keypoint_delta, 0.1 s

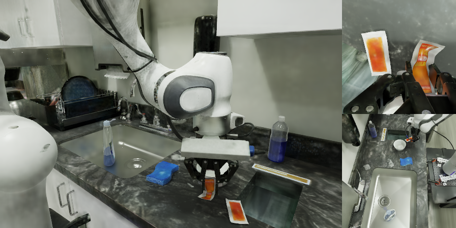R 99 352 487, 3 100 3, -98 2 22, 30. Camera 422, 0 28 96, 100 1 0

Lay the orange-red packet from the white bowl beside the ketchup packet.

R495526487465501497524500490
